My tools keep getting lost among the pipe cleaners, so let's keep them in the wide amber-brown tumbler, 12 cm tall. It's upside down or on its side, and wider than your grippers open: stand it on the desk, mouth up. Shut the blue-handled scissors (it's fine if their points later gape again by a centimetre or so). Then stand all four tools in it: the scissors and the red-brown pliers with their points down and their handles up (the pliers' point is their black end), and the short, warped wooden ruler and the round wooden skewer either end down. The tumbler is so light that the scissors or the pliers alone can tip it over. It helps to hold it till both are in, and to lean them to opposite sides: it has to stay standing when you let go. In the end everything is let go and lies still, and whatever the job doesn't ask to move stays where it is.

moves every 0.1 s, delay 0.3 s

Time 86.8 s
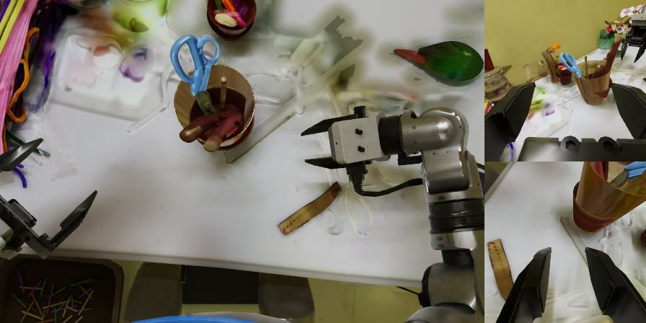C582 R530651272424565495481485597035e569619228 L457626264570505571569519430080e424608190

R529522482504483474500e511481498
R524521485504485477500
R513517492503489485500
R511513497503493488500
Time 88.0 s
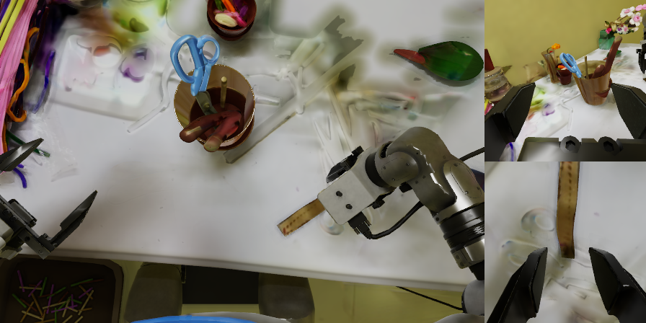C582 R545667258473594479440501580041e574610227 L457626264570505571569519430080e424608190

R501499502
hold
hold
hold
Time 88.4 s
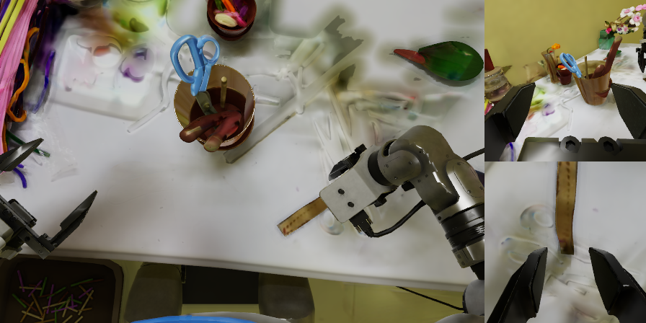C582 R546666259473594480441500581041e574610227 L457626264570505571569519430080e424608190

hold
R500505500
R500509499500501500500
R501517498
R501523497499501499500
R502524496499501499495
R503521496499501499495e497505503
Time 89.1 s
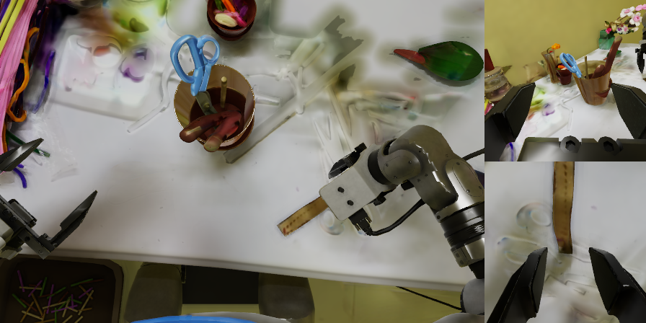C582 R545668260472594482442499582041e574611227 L457626264570505571569519430080e424608190

R502515496e498501503
R501511495
R501506496499499499495
R501504497499499499495
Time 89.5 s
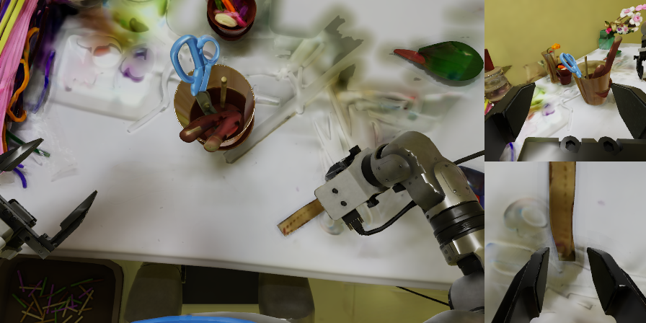C582 R546674260472594482444499583037e572614228 L457626264570505571569519430080e424608190

R500503497499499499490
R500503497499499499490
R500503497499499499490
R500503497499499500490
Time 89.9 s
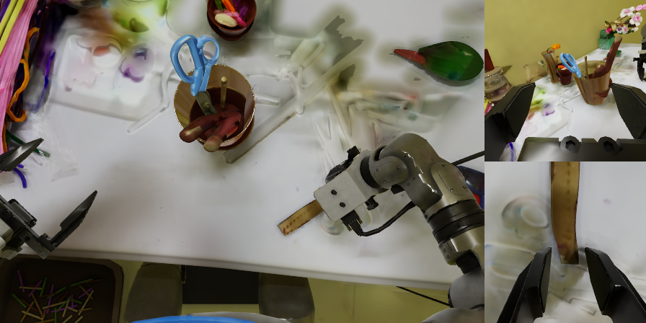C582 R546676259472594482444499583031e572614228 L457626264570505571569519430080e424608190

R500503496499500500490
R500502497499500500490
R500502497499500500495
R500502497499500500495
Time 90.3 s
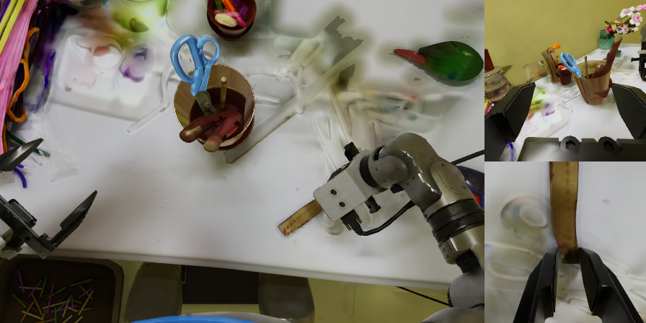C582 R546676259472594482443499582020e572614228 L457626264570505571569519430080e424608190

R500502497499500500495
R500502497499500500505
R500502497
R500502497
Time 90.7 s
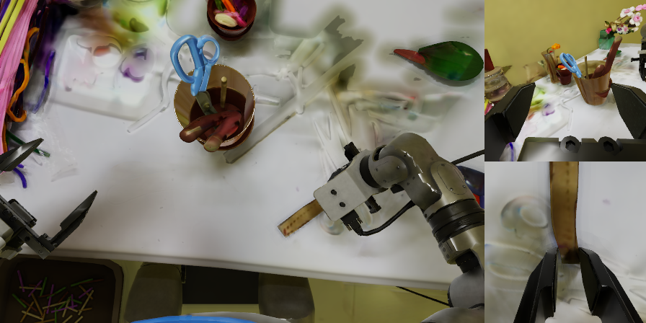C582 R546676259472594482443499582020e572614228 L457626264570505571569519430080e424608190

R500502497
R500502497
R500502497
R500502497
R500501497500500499500
R500499498
R500496499501500497500
R501494501502500496500
R501493501502500497500
R501493502
R501495502
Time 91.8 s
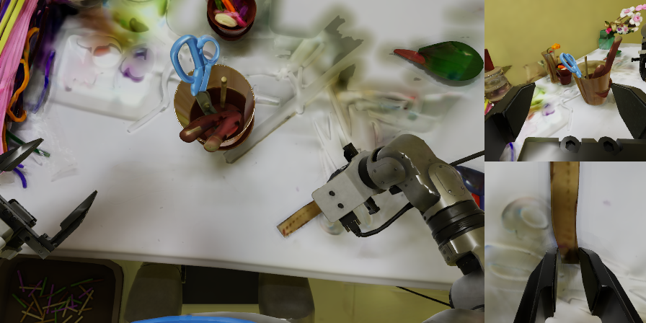C582 R546675259474595483443500582020e572613228 L457626264570505571569519430080e424608190

R501497502
R500498502
R501498502
R501498502
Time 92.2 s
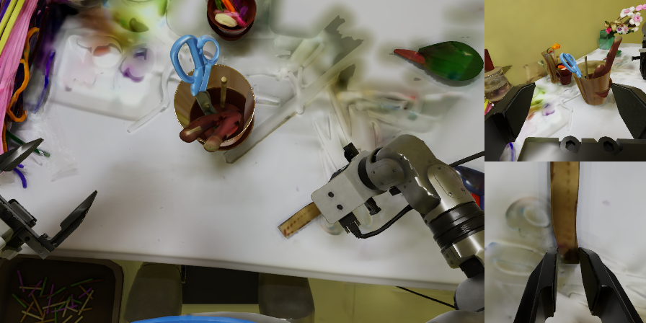C582 R546674259477596483443500582020e573612228 L457626264570505571569519430080e424608190

R500497502
R500498501
hold
hold
hold
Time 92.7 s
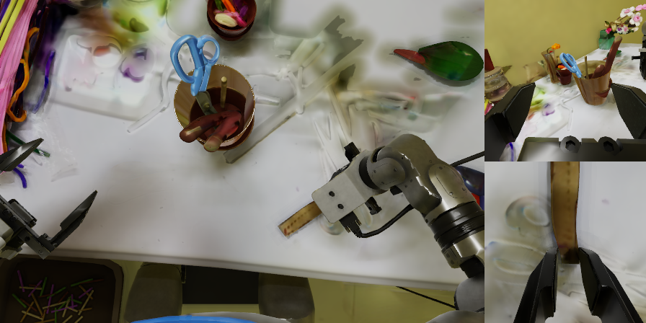C582 R546674259476596484443500582020e573612228 L457626264570505571569519430080e424608190

hold
R500497500501500499500
R499494500501499499500
R499488501503499500500
R498484502503498501500
R495477506507496502500
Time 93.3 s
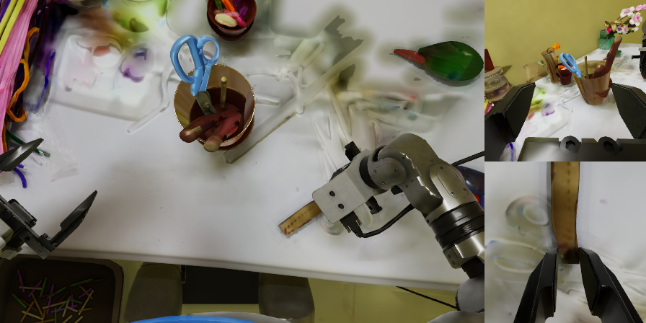C582 R546673260477596485443499582020e573612227 L457626264570505571569519430080e424608190

R492472510510495502500
R490467516515493503500
R487465520518492504500
R484464524522490504500
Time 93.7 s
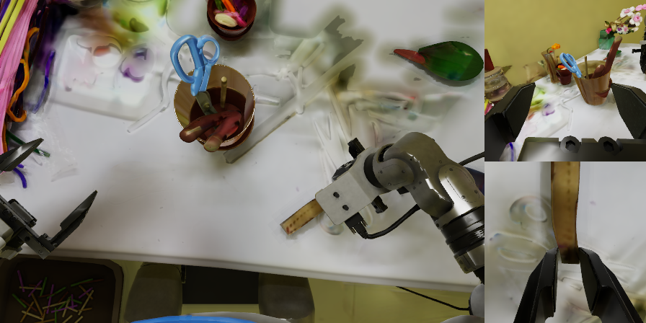C582 R546667261477597489440494580020e575608226 L457626264570505571569519430080e424608190

R482463527524489504500
R483463528526488504500
R484462529527488503500
R484461528527488503500
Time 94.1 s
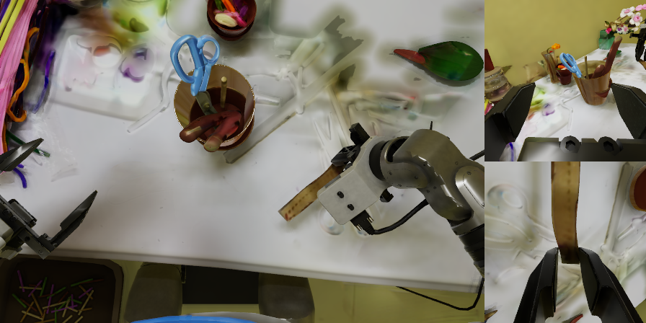C582 R541655268473596508433475570020e577603225 L457626264570505571569519430080e424608190

R484461526527489504500
R485461525528489504500
R486462524528489503500
R486464522527488503500
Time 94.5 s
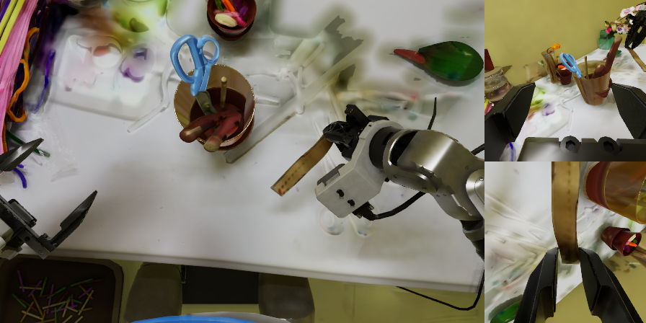C582 R536642277466588533426453549020e578599225 L457626264570505571569519430080e424608190

R487466521526488503500
R487470518526486503500
R487472517526486503500
R487477515525485503500e496516504
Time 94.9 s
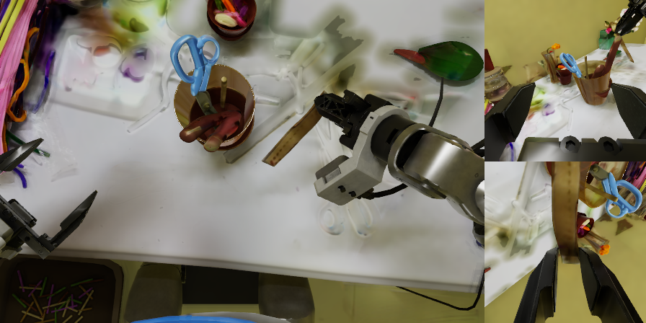C582 R530630285456572553424438520020e578598224 L457626264570505571569519430080e424608190

R488481513524484503500e495518506
R489483512524483502500
R490485511524483501500
R489488509523483502500
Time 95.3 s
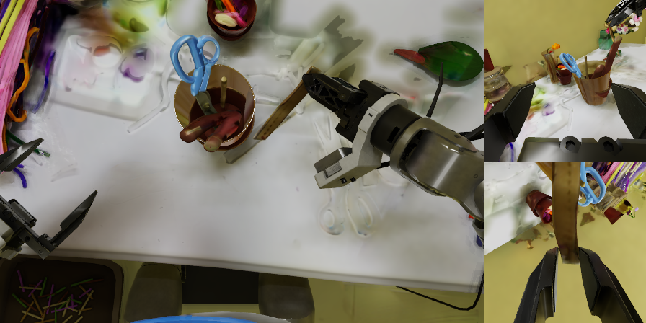C582 R525621290441552562427433487020e577602225 L457626264570505571569519430080e424608190

R490489508523483502500
R491490507523483502500
R491492507523483501500
R492493506522484502500
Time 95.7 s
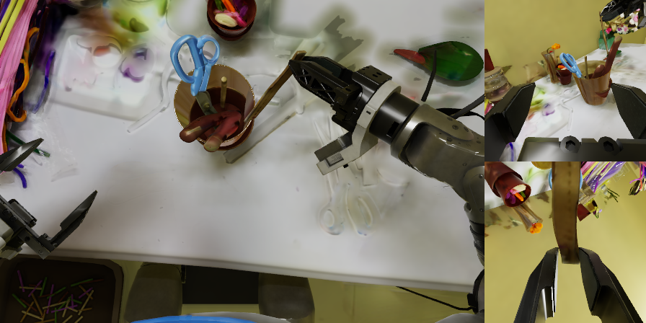C582 R520616293426532559436439453020e575607228 L457626264570505571569519430080e424608190

R492493505521485502500
R494495504518487501500
R494496504516489501500
R496497503512492500500e498493509
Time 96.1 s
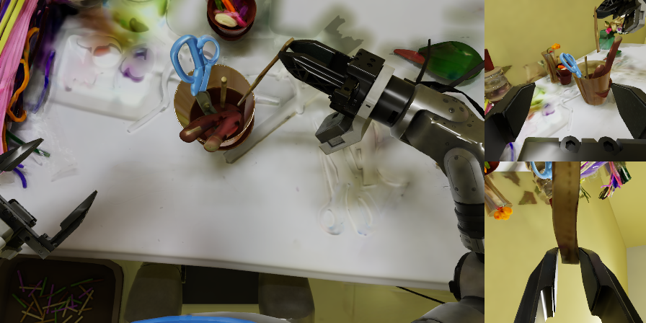C582 R516613295414514548451452427020e572610232 L457626264570505571569519430080e424608190

R497498502509494500500e500490507
R499498501505496501500
R498498500502498502500
R499497500
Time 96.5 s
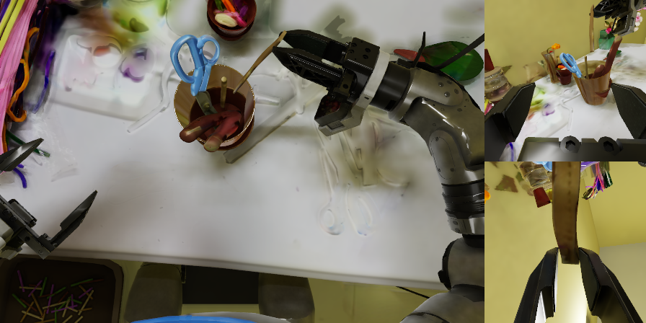C582 R514612296408506540461464415020e570611235 L457626264570505571569519430080e424608190

R499496500
R499496501
R499497501
hold
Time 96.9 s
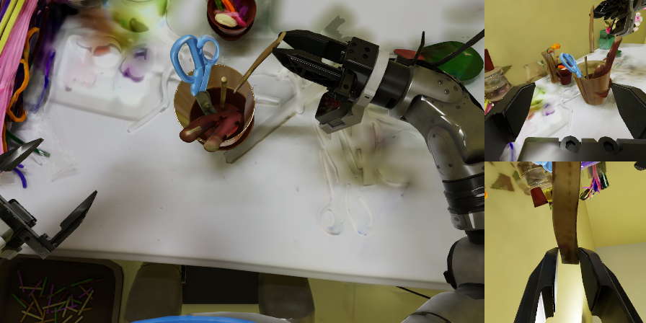C582 R514612296407505537464467413020e571609236 L457626264570505571569519430080e424608190

hold
hold
R501505498502498501500
R502510497505497502500
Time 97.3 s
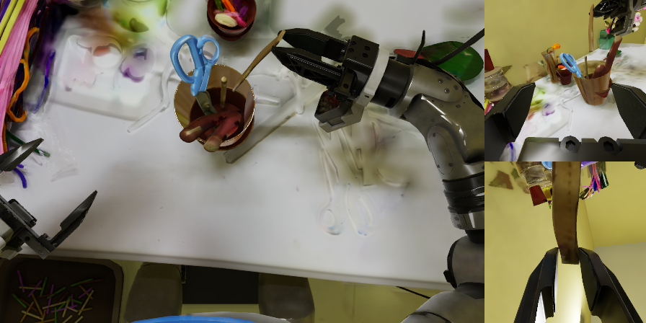C582 R514612296407504537464467413020e570609236 L457626264570505571569519430080e424608190

R502522495508495501500
R501532493510494500500e494511501
R497539494509495497500e492510503
R492543495507496495500
R486541496504497493500
